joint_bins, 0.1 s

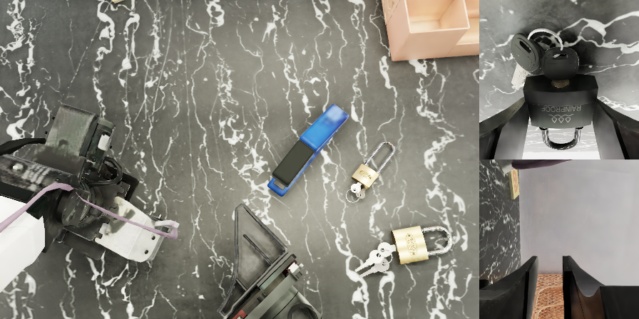R joints 71 98 20 78 32 -90, 235 0 143, 78 62 -1, -1 2 100, 23. L joints -24 98 60 -46 -5 97, 310 222 32, 13 4 -99, -86 50 -9, 55. Camera 160 10 750, 24 -3 -97, -10 -100 1

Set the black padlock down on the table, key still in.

128 128 128 128 128 128 64 129 126 123 129 129 129 40
